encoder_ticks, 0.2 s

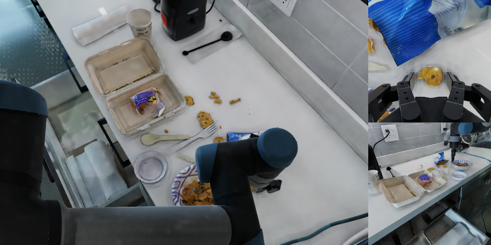R joints -221 -65 98 -123 -90 -61, 545 -298 18, 1 0 -100, 34 -94 0, 52. Camera 265 -299 815, 35 30 -89, 65 -76 0
-469,1304,3167,647,1027,1352,52

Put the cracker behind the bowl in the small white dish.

-468,1309,3171,639,1027,1352,52
